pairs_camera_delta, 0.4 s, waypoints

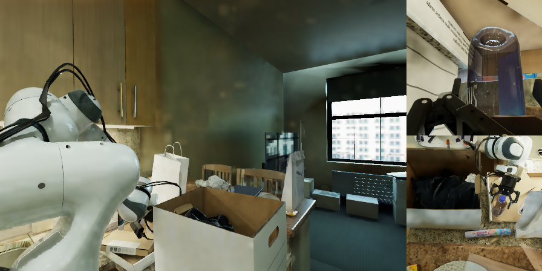R -148 439 953, 66 63 41, -55 3 84, 85. Camera 514, -1 -100 0

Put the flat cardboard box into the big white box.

position x=-50 y=-83 z=-16 rotation rx=-12.3 ry=-4.1 rz=+1.6 grip=+1
